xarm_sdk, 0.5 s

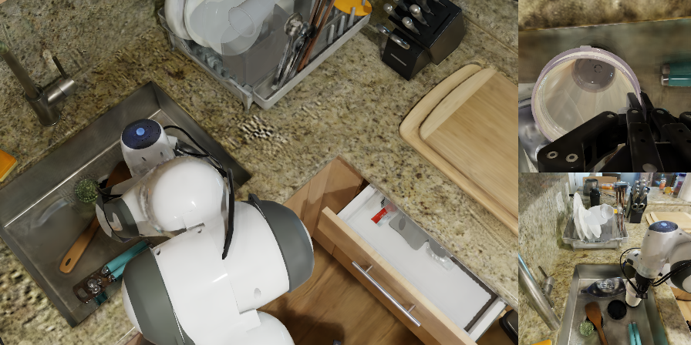R 411 303 155, -1 2 -100, -76 65 2, 7. Camera -13 4 1319, 43 9 -90, 19 -98 0
arm.set_servo_cartesian([411.0, 302.7, 154.9, 178.8, 0.3, -130.3])
arm.set_gripper_position(66)

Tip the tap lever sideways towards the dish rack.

arm.set_servo_cartesian([413.2, 302.1, 153.9, 179.9, 0.2, -131.3])
arm.set_gripper_position(292)
